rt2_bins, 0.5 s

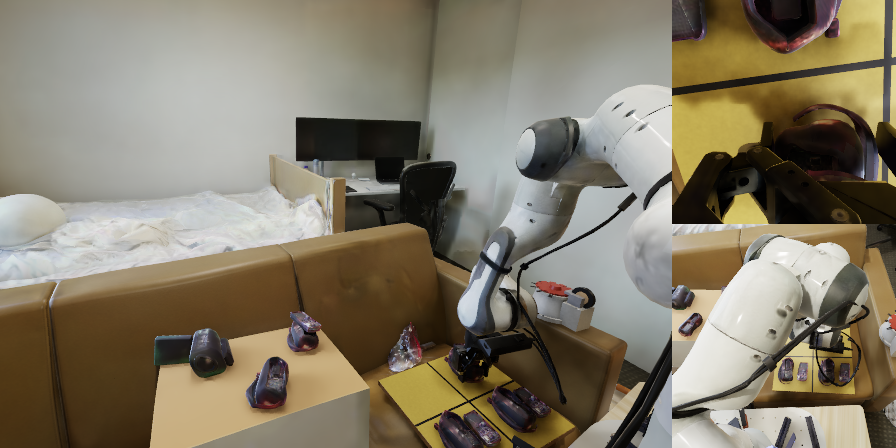R 444 -282 97, 0 3 -100, 26 97 3, 72. Camera 1 467 776, 81 -52 -28, -54 -84 0

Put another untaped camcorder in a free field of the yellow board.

0 128 128 126 128 128 128 159
